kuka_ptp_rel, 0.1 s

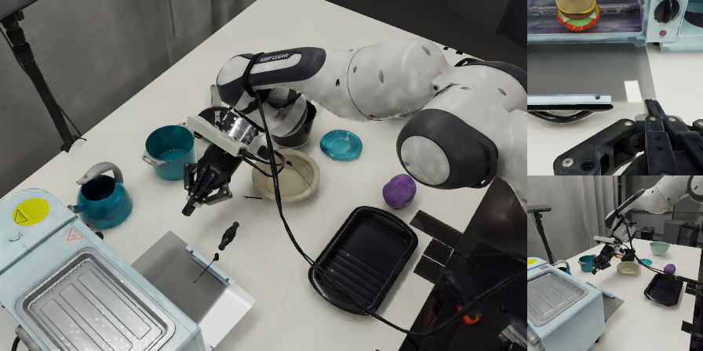R joints -13 50 4 -82 59 109 52, 712 79 89, 7 84 -53, 100 -9 -1, 0. Camera 234 477 947, 37 -51 -78, -81 -58 0

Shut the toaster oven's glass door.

; hold
